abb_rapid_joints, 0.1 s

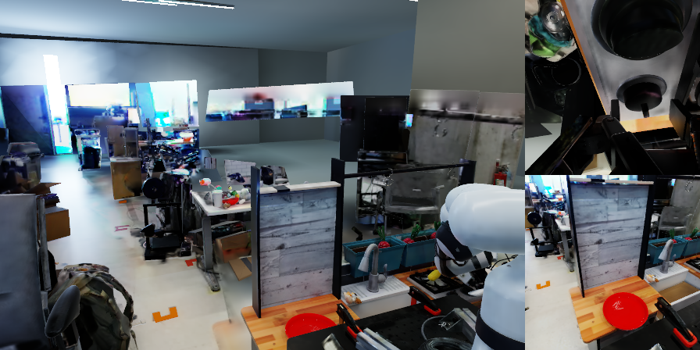R joints -29 100 -39 -44 16 159 66, 513 -640 36, 2 -58 -82, 99 -10 10, 51. Camera -351 598 763, 93 -30 -22, -31 -95 0
MoveAbsJ [-29.1,100.1,-39.4,-43.6,16.5,159.1,66.3], vmax, fine, tool0;
g_MoveTo 51.3;

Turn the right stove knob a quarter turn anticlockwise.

MoveAbsJ [-27.9,100.1,-40.4,-45.2,15.4,160.0,68.8], vmax, fine, tool0;
g_MoveTo 51.2;
